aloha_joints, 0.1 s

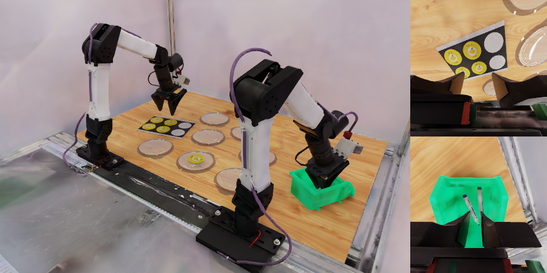R joints -19 84 42 -20 9 9, 273 -419 38, 37 -29 -88, -51 -86 6, 28. L joints -4 100 73 -47 0 0, 345 279 88, 27 -2 -96, -7 -100 1, 74. Camera -532 -560 621, 71 51 -49, 59 -81 0
[-0.075, 1.747, 1.279, -0.818, 0.001, -0.008, 0.86, -0.331, 1.465, 0.733, -0.357, 0.160, 0.154, 0.33]

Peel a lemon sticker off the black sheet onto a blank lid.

[-0.075, 1.747, 1.279, -0.818, 0.001, -0.008, 0.87, -0.329, 1.459, 0.743, -0.368, 0.161, 0.156, 0.33]
